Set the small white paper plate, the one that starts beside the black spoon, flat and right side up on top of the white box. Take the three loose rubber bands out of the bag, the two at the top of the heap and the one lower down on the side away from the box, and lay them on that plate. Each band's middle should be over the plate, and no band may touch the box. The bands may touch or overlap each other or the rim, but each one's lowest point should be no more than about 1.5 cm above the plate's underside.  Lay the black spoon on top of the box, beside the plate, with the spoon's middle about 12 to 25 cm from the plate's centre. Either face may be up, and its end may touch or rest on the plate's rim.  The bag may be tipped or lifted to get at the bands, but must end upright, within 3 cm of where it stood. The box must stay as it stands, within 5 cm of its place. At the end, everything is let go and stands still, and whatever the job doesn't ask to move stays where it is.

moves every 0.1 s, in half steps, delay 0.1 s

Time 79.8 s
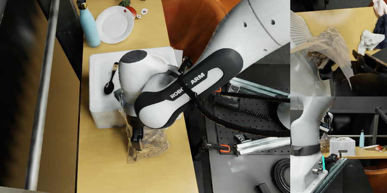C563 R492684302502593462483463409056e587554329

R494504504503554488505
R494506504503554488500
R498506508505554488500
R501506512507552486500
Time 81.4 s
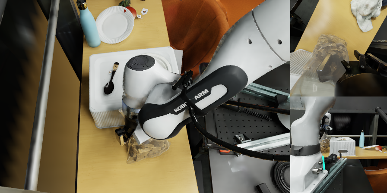C563 R487686304491595471420476444068e588554323

R510500503502492498500
R510500503502492498500
R510500503502492498500
R510500503500494498500
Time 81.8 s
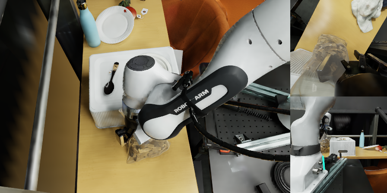C563 R488686304491595471421476443068e588554323

R510498503
R508498502
R506498504
R504498504
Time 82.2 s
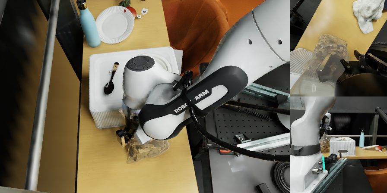C563 R488686304492595471423476441068e588554323

R504498504
R502496504
R502496502
R502496502
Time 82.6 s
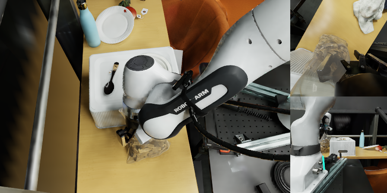C563 R489686304493595471423477441068e588554323

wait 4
R502486502
R504474506
R507448512495506490500
R511426521489514479500
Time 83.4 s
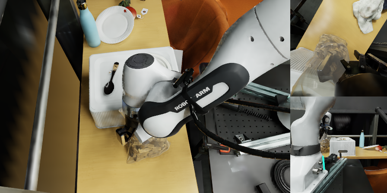C563 R489684305493595471423477441068e589553323

R509408526484522469500
R503400528480526465500
R500410534480526463500
R500424540482524463500
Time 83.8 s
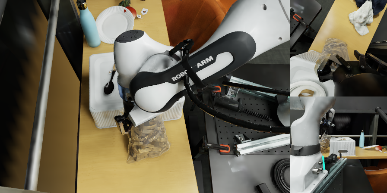C563 R492672309503593464417482447068e592549327

R501458552486518469500
R499488556489512475500
R497510554491508479500
R490520532495506486500
